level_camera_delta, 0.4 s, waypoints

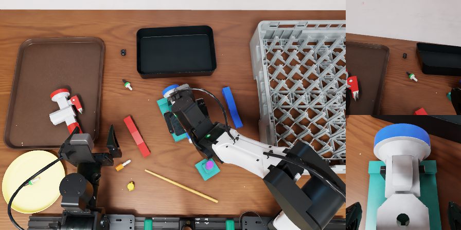R 20 831 315, -28 71 64, 92 0 40, 78. L -208 727 217, 1 12 99, 99 -13 1, 91. Camera 898, 0 94 34, 100 0 0

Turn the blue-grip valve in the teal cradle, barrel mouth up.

R500500500501500501422 L500500500
